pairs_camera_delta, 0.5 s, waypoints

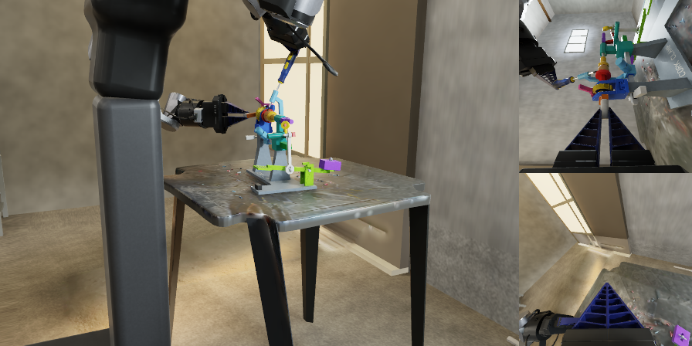R 108 -350 1383, 32 24 92, 82 42 -40, 0. L -43 -181 1477, 87 9 -48, 1 98 21, 13. Camera 325, 0 -98 -22

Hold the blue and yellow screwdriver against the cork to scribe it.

R: position x=+0 y=+0 z=+0 | L: position x=+25 y=+24 z=+16 rotation rx=+0.0 ry=-0.7 rz=+0.4 grip=-13
